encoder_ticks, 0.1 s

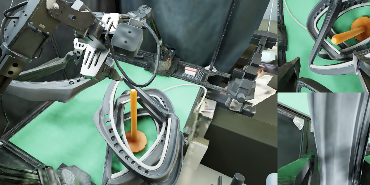R joints -34 25 -35 -3 84 -157, 307 -16 233, 19 18 -96, -56 83 4, 44. L joints -27 -23 -19 1 94 62, -122 200 462, -25 -54 -80, -9 84 -54, 67. Camera -335 523 723, 34 -65 -68, -89 -47 1
1662,2329,1655,2019,3003,262,44,1741,1791,1837,2064,3115,2751,67

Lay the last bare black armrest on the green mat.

1670,2384,1612,2028,2981,238,0,1760,1793,1828,2065,3112,2714,68
